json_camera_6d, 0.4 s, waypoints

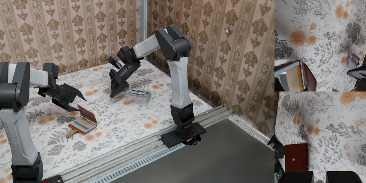R -115 21 1209, -71 69 13, 44 29 85, 0. L -241 59 1125, 41 34 85, 47 -87 13, 48. Camera 762, 0 -84 -55
{"right": {"position": [-0.115, 0.021, 1.209], "rotation": [-0.550, -0.663, 0.508, 0.437, 0.289, 0.851], "gripper": 0.000}, "left": {"position": [-0.241, 0.059, 1.125], "rotation": [-0.785, -0.344, 0.515, 0.467, -0.875, 0.127], "gripper": 0.048}}

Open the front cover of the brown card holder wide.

{"right": {"position": [-0.115, 0.021, 1.209], "rotation": [-0.550, -0.663, 0.508, 0.437, 0.290, 0.852], "gripper": 0.000}, "left": {"position": [-0.222, 0.054, 1.157], "rotation": [-0.796, -0.329, 0.508, 0.500, -0.831, 0.245], "gripper": 0.052}}
